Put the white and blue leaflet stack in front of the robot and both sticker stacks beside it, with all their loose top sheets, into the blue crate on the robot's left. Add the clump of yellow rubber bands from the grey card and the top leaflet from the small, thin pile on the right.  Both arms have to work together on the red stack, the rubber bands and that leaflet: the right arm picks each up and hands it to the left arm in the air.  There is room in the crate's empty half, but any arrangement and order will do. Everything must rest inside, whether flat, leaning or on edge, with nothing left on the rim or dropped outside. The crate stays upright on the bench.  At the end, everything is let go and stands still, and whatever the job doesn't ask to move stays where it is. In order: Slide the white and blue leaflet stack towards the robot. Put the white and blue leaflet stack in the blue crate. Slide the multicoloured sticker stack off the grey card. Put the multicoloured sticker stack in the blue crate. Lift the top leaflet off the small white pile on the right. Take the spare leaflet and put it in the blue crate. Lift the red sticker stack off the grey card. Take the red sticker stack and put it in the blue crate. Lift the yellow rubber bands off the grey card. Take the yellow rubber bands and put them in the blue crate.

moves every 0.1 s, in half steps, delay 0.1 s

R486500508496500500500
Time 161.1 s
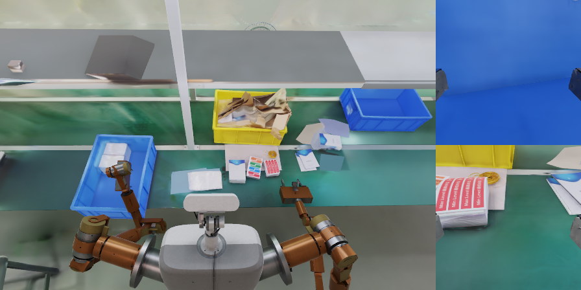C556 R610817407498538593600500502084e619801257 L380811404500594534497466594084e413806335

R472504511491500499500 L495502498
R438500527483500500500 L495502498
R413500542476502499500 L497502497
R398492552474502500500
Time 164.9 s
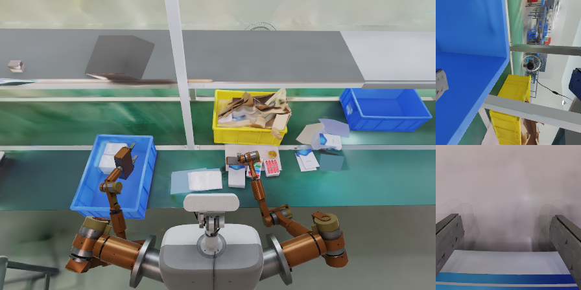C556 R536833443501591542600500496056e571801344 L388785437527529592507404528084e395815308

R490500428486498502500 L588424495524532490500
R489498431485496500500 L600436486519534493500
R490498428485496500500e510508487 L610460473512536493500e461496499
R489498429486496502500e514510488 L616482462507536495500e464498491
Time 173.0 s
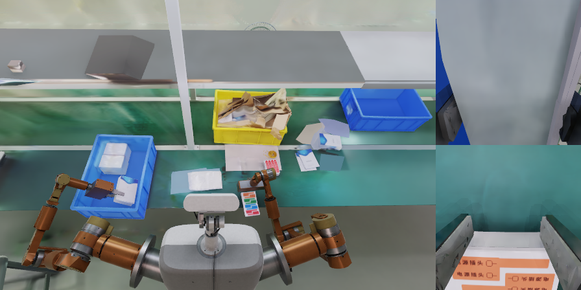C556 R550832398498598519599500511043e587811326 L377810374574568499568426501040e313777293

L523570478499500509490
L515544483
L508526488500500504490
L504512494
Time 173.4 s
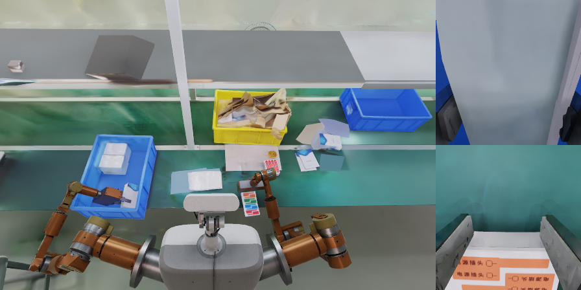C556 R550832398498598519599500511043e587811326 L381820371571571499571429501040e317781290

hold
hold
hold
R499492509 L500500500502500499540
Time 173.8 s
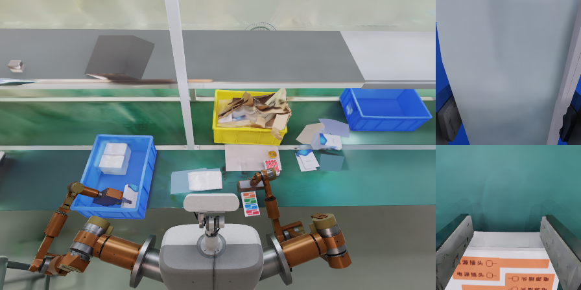C556 R550832398498598519599500511043e587811327 L381821370570571499571430501040e317781289

R501482519 L500504500502500499540
R517468536 L500506500500500500534
R532454552502498499500 L500504500500500500509
R564454552505496502500 L489504500499500503500
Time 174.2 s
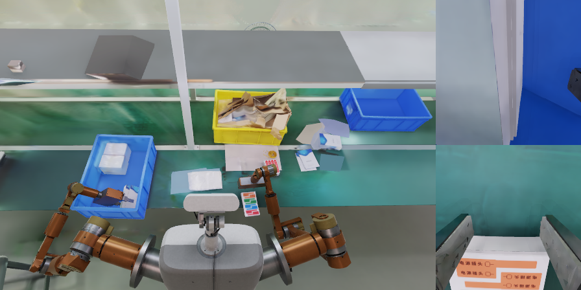C556 R553827403498598518599500511043e589809333 L381821371570571500571430500083e317781289

R590456552506496504500 L478502500500500506500
R605464551505498502500 L456498503502500514500
R609468551505498502500 L436496502500500522500
R612476552505498502500 L442478502499500520500
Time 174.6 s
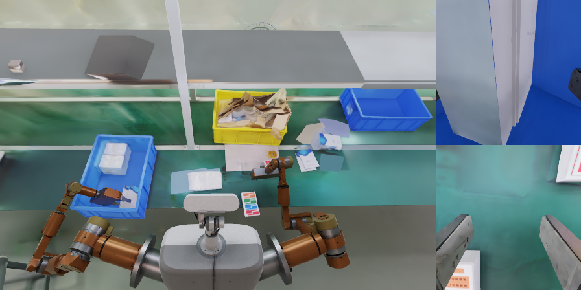C556 R574819414495598521599502514043e601806342 L372821371563578500578437500083e314778290

R611484550506498504500 L457460500501500513500
R615492550508498503514 L491430504501502502500e486484519
R615498550507498501514 L524406505499504492500e495496535
R615500550505498502500 L557394514502504484500
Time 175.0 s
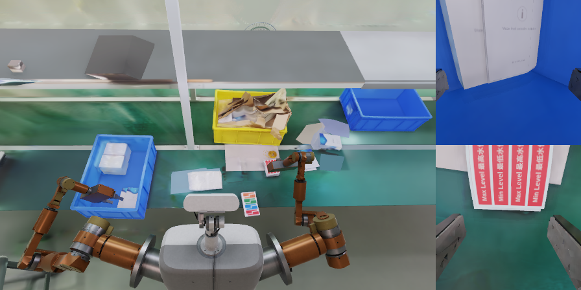C556 R598817425492596526599504516057e616803346 L370807371562579498579438500083e310773294

R615498550506498504500 L576394517501504482500
R615500550506496504500 L589402518501506480500
R615504549505496502500 L596410519500508478500
R615506549505498502500 L608428521501506476500e541538580
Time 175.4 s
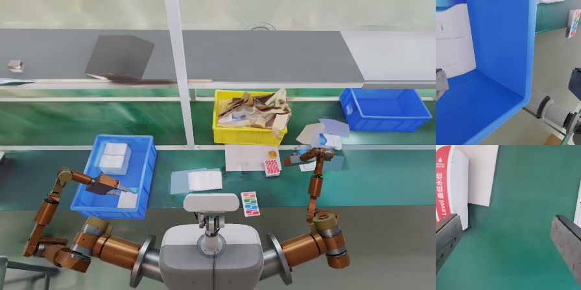C556 R622817436488595529598506519057e630798348 L388786375573569496569427497083e312775307

R615508550505498502500 L617442524501506476500e559552577
R613510549505498502500 L625466521500504474500
R610512548506498504500 L630484517500504472500
R607514547506498504500 L633502504498502475500
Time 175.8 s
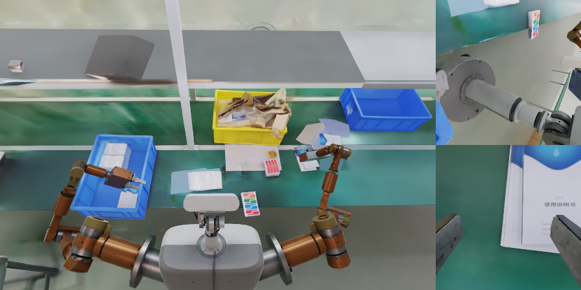C556 R646821446486594532597508521057e641792351 L414778379584554493553416495083e325786319

R600518544503498503500 L631512499499500477500
R574512533503498501500 L633520487498498479500e608578491
R545506521 L632522479499496481500e616576477
R521502509 L629522472499496481500
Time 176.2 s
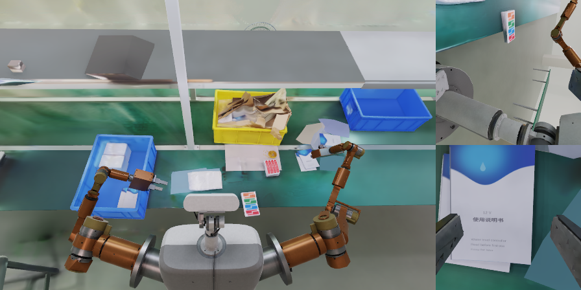C556 R662823453484593534597508523057e648786354 L443781377592540494540408496083e344799319

R506498504 L629528467498496484500
L626532464498494484476
Re508500493 L622532466498492486476e611542427
Re510500492 L623538463498494486493e618536418
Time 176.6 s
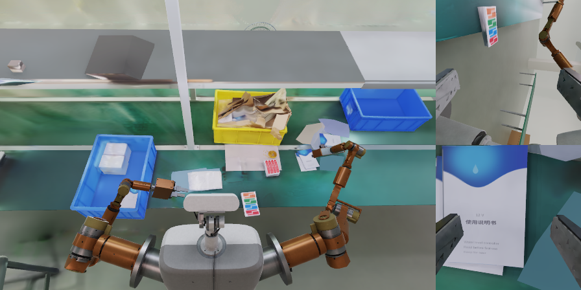C556 R662823454484592534597509523057e649785355 L469788371596529498529404499062e366809308

L621542462500492485500
L618550465498492486500
L616556466498492486500
L612566472498490486500
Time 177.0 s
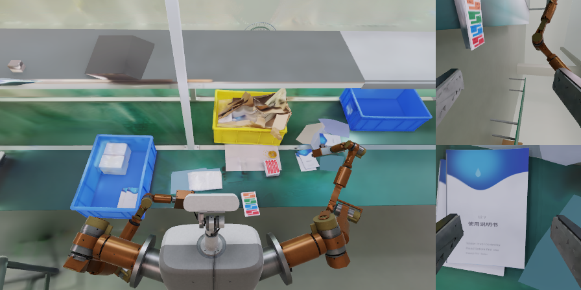C556 R662823454483592535597509523057e649785355 L495798363598518504518402500061e385813292

L607574476498490486500e538496456
L602584487500492485500e522498489
L595592496500494485500
L593590510499494487500
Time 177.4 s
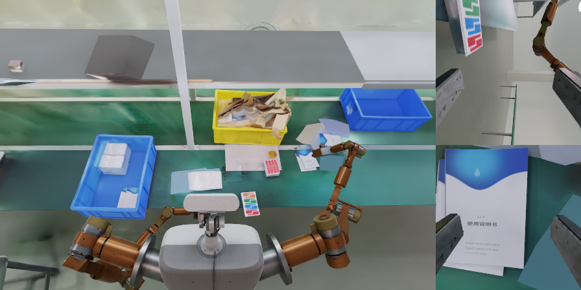C556 R662823454484592535597508523057e649785354 L515814360599508509508400500061e394813286

L590584520498496490500e550502549
L574566524499498492500e538502562
L558552526500500494500
L540532518
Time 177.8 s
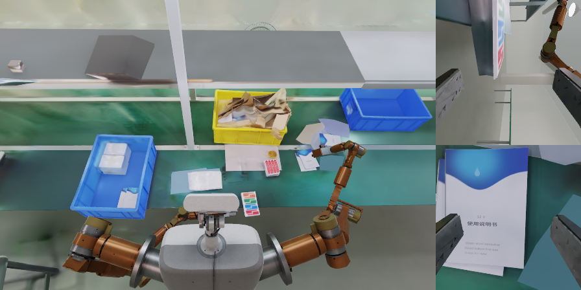C556 R662823454484592535597508523057e649785354 L533831364599501510501400500061e405813294

L525516514
L511508506e492500527
L504502500e484502519
hold
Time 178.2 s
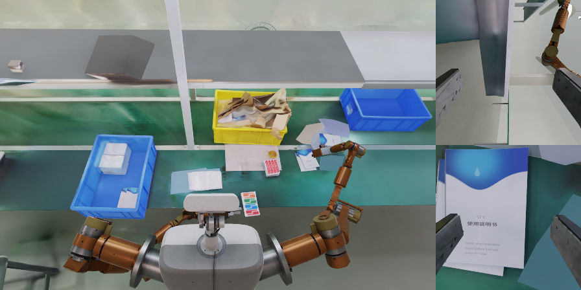C556 R662823454484592535597508523057e649785354 L536833366599500511500400501061e408813299

hold
hold
R500508500 L507500501
R500516500496500501500 L514500503
R499534503490502502500 L534502504
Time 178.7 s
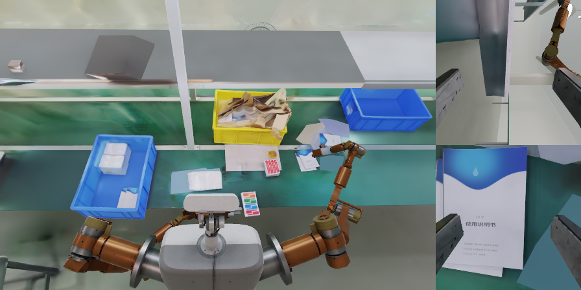C556 R663825454483593533597509522057e649784355 L538833366599500511500400501061e409812301

R500550504486502503500 L550500506e521494535
R498548505488502503500 L556496505499498498500e523492540
R498542505490502502500 L553500504
R500530504494502500500 L538500504500500500460
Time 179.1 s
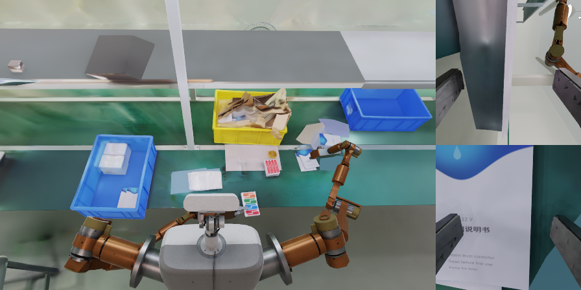C556 R662835455482595525597513520057e648783358 L548834368599500512500400501061e413811307

R499520503 L525496503500500500460
R498512501 L512498502500500500460e495498524
R500506500 L504500500500500500474e483500526
R500502500500498500460 L500500500500500500478
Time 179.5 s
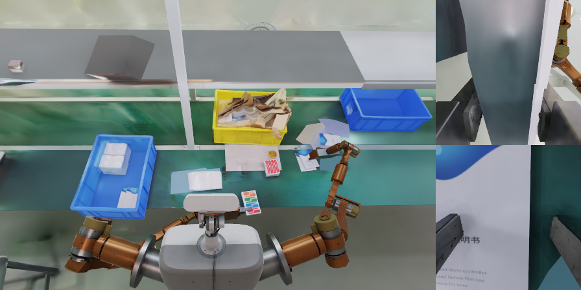C556 R663837455482595525597513519057e648782360 L551834368599500512500400501023e416810310

R500500500500498500460 L498500501502500499478
R500500500500500500463 L500500500500500500478
R500502500500500500478
R500502500500500500489
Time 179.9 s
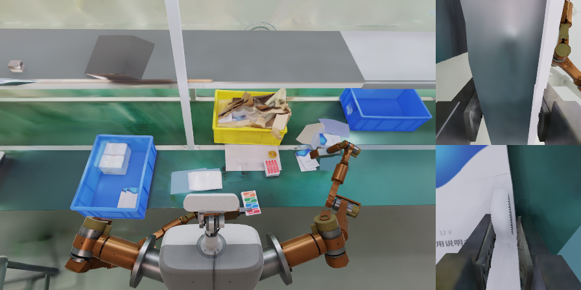C556 R663836456483595526597512520012e648782360 L551834368599500512500400501023e415810311

R499502498500500500490
R499502498500500500490
hold
hold
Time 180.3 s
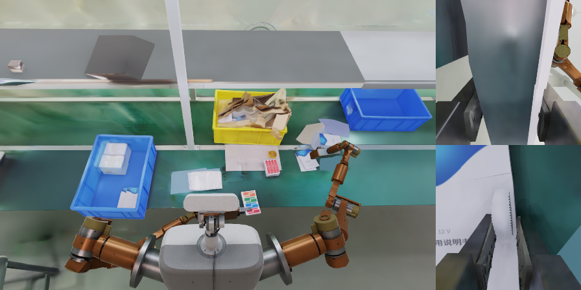C556 R663836456483595526597512520011e648782359 L551834368599500512500400501023e414810311

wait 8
R497486499 L485494491502502499490
R497472497503500501490 L474488483502506499490
R492442497503500501491 L444474462500512500490
R487418494500500500492 L420460442500516500490
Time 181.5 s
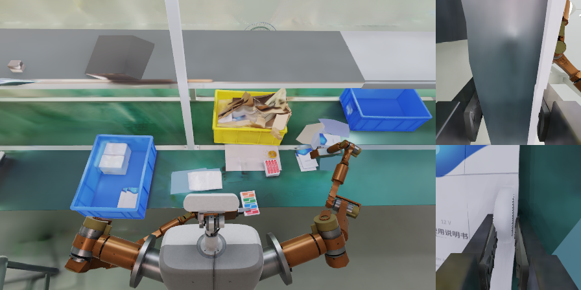C556 R662832454482595525597513520009e648782359 L546830364600499507499400501023e406811311

R475410491500496500492 L407450430502516499490
R464414485503492501492 L405440424502516499490e372498502
R445428477503488503492 L408434427500514500490e374490508
R432436471504486505492 L411422430501514502490
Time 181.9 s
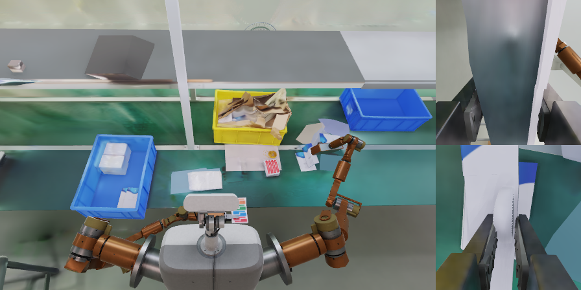C556 R654812451480594526596513525009e648782360 L526817348600499495499400501023e381811311

R417450466506482504492 L412418443501512504490
R402462460507478506492e486524482 L409412457501508504490e400474504
R389470454507476506492e482528477 L406410482502506506490e412472501
R381478447507474506492 L401410506503506507490
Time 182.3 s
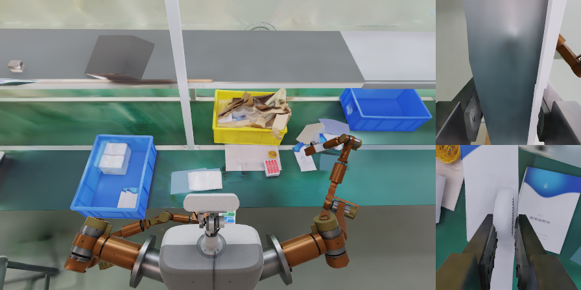C556 R637804444473592527591516538009e645785358 L510799338599500488500400502023e361807314

R377480446507472508492 L398424541504504509490
R378478448506472509492 L398440563504502509490e426458536
R378478448506472509492 L400452579504502511490e436458534
R376478449507472508492 L399458586503502512490
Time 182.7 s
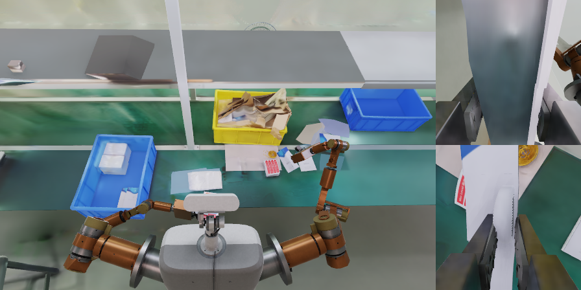C556 R607798432461589524579518559009e634793355 L486783349598508484508400499023e342797322

R379480447507474508492 L400466590503502512490
R379480445507474508492 L401472592503500512490
R379482445507474506492e453518495 L399476591503498512490e460464518
R381482445507474506492e452514498 L393480588503498512490e467470513
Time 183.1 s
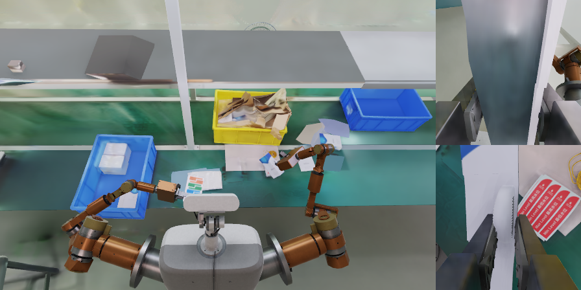C556 R585795421453586521567519572009e624797353 L467778366597517484516401498023e331787329

R380482443507474508492 L391484583503498512490
R376484440506474509492 L387484582503498512490
R378486439505476507492 L381488574502496514490
R378486439507478506492 L378492567502494514490e467468498
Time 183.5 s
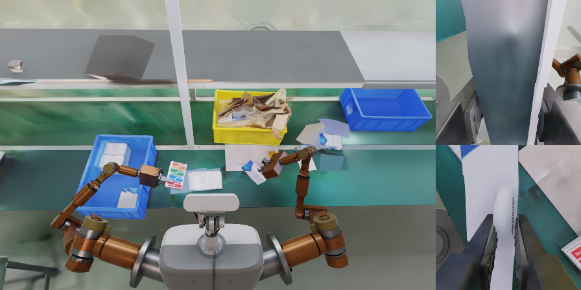C556 R556791407445582514549518585009e609801352 L440774386595527486527404497023e322778331

R378486439507478506492 L373494560503494514490e473474492
R382488438505478507492 L374500551502494514490
R379488437505476507492 L368504547502492514490
R379488437507476506492e435502489 L366510543502492516490
